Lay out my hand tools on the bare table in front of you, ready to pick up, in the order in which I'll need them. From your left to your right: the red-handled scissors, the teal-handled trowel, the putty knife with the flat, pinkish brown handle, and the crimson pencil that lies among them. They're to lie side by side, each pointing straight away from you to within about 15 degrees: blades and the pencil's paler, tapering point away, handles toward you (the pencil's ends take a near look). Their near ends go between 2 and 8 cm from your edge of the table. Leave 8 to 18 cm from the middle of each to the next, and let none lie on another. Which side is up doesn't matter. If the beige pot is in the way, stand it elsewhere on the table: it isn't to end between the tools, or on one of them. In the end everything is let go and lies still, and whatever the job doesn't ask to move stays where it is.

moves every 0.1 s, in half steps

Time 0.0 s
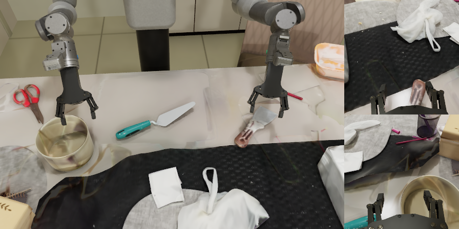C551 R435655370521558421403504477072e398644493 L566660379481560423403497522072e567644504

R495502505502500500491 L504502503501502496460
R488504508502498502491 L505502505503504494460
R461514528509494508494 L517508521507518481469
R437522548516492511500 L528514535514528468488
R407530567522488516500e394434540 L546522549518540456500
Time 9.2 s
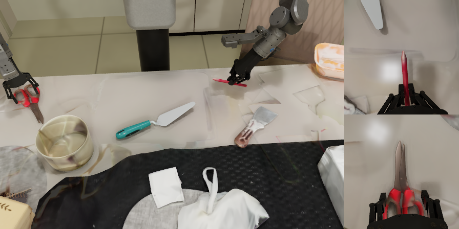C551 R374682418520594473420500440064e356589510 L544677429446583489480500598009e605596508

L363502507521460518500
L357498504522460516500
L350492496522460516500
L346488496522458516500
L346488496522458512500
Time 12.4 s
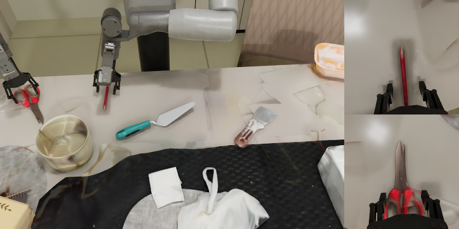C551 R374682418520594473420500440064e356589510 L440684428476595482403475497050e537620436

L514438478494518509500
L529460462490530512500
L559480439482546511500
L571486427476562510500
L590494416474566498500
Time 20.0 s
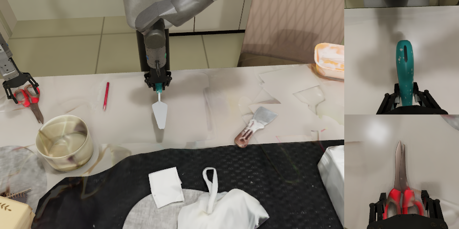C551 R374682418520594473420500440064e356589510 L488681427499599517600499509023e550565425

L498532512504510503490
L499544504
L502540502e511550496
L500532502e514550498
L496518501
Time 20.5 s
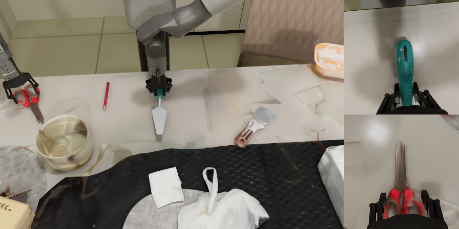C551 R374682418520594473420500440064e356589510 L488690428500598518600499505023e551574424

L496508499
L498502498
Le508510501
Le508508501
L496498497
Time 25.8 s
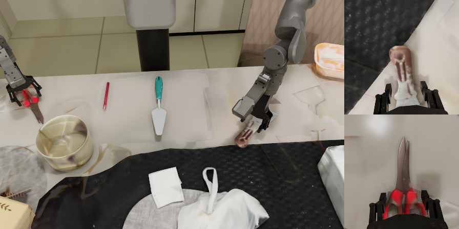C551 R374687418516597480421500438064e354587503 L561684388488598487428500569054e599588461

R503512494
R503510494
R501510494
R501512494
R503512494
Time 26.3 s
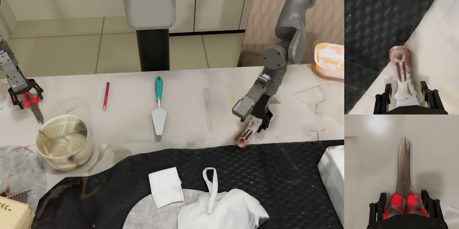C551 R375690418516597480421500438064e353587501 L561684388488598487428500569054e599588461

R503512492
R503512492
R501512494
R501510494
R500506498
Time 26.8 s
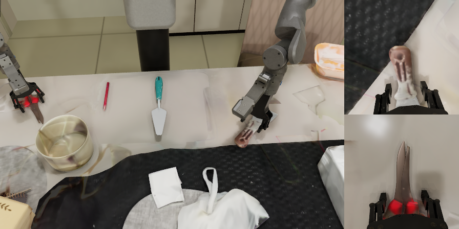C551 R376692416517596479422500438064e353587498 L561684388488598487428500569054e599588461

R500500500
R500500500
R500498500
hold
hold
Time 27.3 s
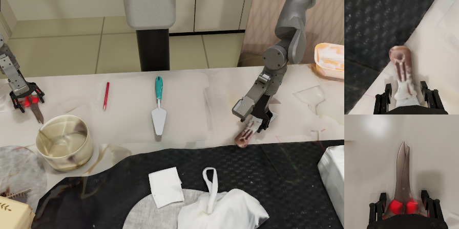C551 R375692416516596479422500438064e353587498 L561684388488598487428500569054e599588461

hold
hold
R500500500498500500460
R500500500498500500460
R502502500500500500460
R502502500500500500467
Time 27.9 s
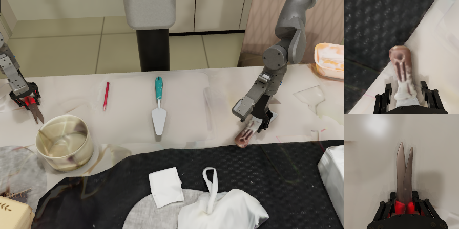C551 R376692416516596479422500438030e353587498 L561684388488598487428500569054e599588461

R500500500500500500471
R500500500500500500471
R500500500500500500471
R500492500
R500484500
R500454498
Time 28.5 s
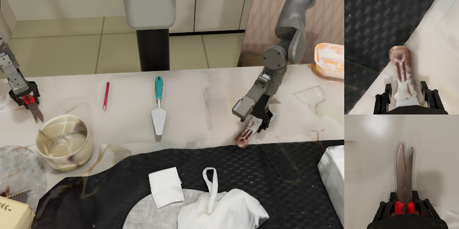C551 R376689416516597480422500438030e353587499 L561684388488598487428500569054e599588461

R502430498
R521432497497502495490
R537446498497504491490
R575470501498508486490
R604486500497512481490
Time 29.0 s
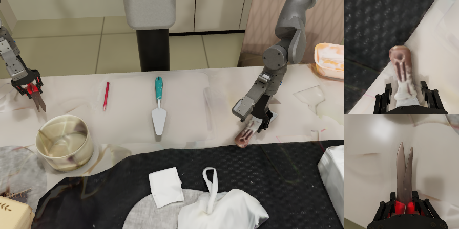C551 R386677417522595478419506442030e355590505 L561684388488598487428500569054e599588461

R627494504497512479490
R633494503499512480490
R640494500499512480490
R640494498499514482490e527578486
R642492498501514484490e540592481
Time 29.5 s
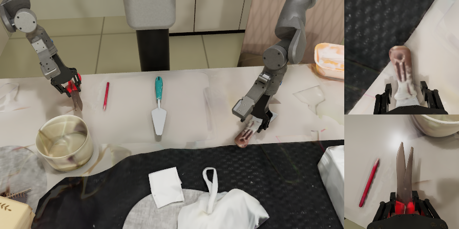C551 R419678419533591476413520455030e361607504 L561684388488598487428500569054e599588461

R640492500500512488490
R647488497500512488490
R644490499502512490490e563592454
R646492499503514492490
R654490502503514494490
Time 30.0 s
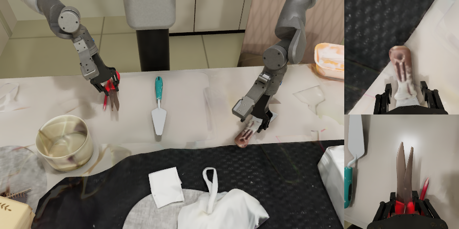C551 R451678420535590474409526468030e375628493 L561684388488598487428500569054e599588461

R656488503503514496490e582572415
R651490506505514497490e531516345
R639494504506514503490
R628498498502512513490
R629498492501516518490e607348198
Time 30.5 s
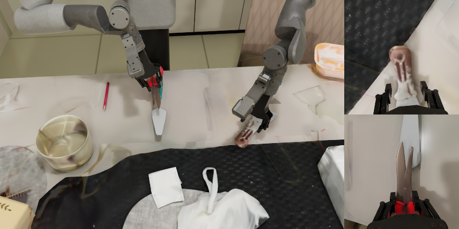C551 R484677423534591476406530482030e385631460 L561684388488598487428500569054e599588461

R638500489500518522490e674342234
R629502482496520526490e704350294
R616502473491518527490e706376367
R576508473489508516490
R539526486497506508490
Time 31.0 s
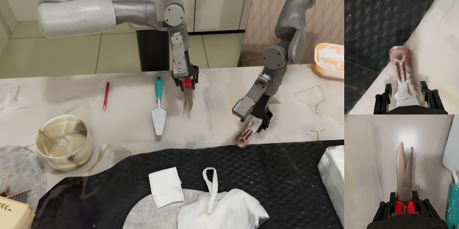C551 R512678422518595474402517495030e423606422 L561684388488598487428500569054e599588461

R515544496
R506550501
R500544502
R500534502
R502518500
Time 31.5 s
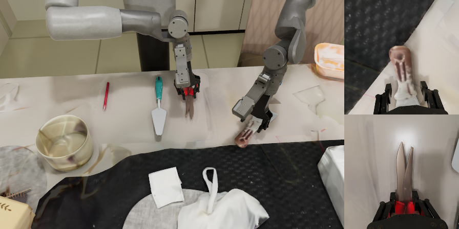C551 R513689422515595474401515497030e426610424 L561684388488598487428500569054e599588461

R500510500e497514508
R502504498e497512506
hold
hold
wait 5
R500498500500500500517
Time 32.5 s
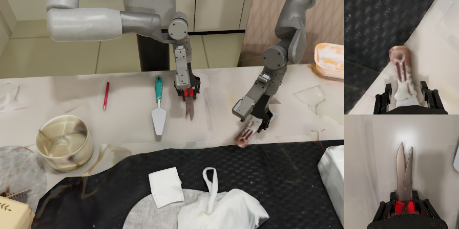C551 R514689422516595474401515497030e426612424 L561684388488598487428500569054e599588461

R500496500500500500517
R500488500500500500515
R500482502
R502446500
R500416500
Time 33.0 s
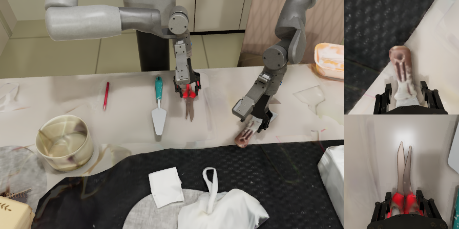C551 R513683423515596475401515498045e423609424 L561684388488598487428500569054e599588461

R493400493498496489500
R480400486495494485500
R440434484497490471500
R412460479497486459500
R371488474499488461500
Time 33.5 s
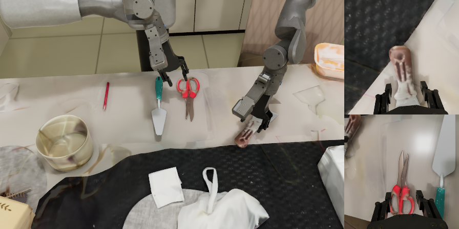C551 R501665418540588475409538488045e396599426 L561684388488598487428500569054e599588461

R362494476500486465500e283484637
R352502476501488482500e327470645
R352502474501492492500
R357498469499492506500
R356498467501494518500
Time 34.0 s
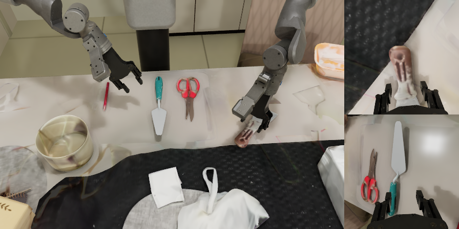C551 R465665413551584482414546477045e361589455 L561684388488598487428500569054e599588461

R360492462501494531500
R359492459501494543500
R377490462502494549500e500494498
R392490467503496551500e510502477
R437502479502496535500
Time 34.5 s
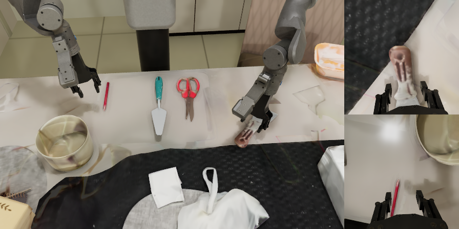C551 R434665406517598486404513474045e358584459 L561684388488598487428500569054e599588461

R468510484501498520500
R489522494502500511500
R503528496
R504520499
R503508505
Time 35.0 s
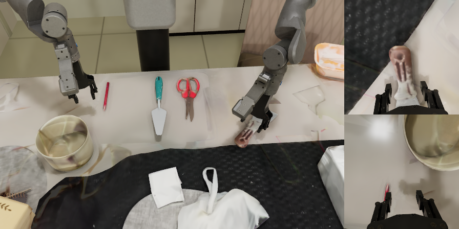C551 R430669403507599487404504473045e360586455 L561684388488598487428500569054e599588461

R504502503
R504502503
R504502503
R504502503
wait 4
L500506502
L502512502
L501516504
L503516505502498500500
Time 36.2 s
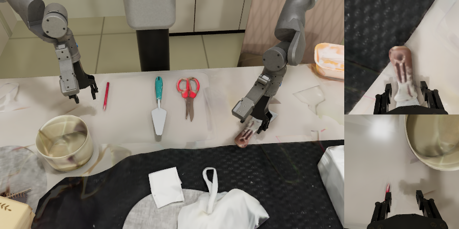C551 R430669403508599487404504473045e360586455 L561685388488598487428500569054e599588461

L501514504
L502514502
L500516502
L500516502
L498516502e496494489
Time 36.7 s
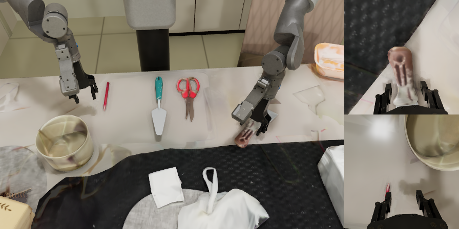C551 R430669403508599487404504473045e360586455 L561689388488598488427499569054e599589460

L498516500e496492489
L503514496
L502510498
L500506500
L500504502
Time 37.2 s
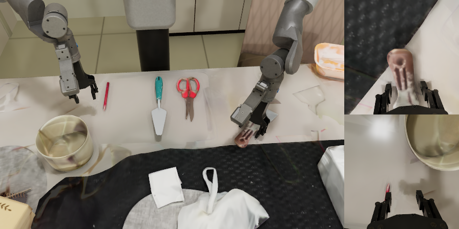C551 R430669403508599487404504473045e360586455 L561691387488598488427500569054e598589459

hold
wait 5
L500500500500500500460
L500500500500500500460
L500500500500500500460
L500500500500500500464
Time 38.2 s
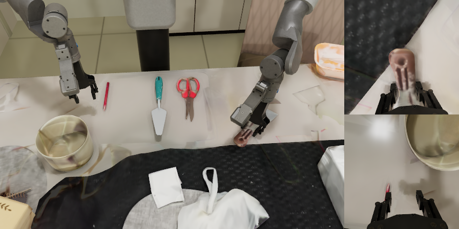C551 R430669403508599487404504473045e360586455 L561691388488598488427500569037e598589459

L500500500500500500464
L500500500500500500464
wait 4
L500490500
L500482500
L500450500
L500424500
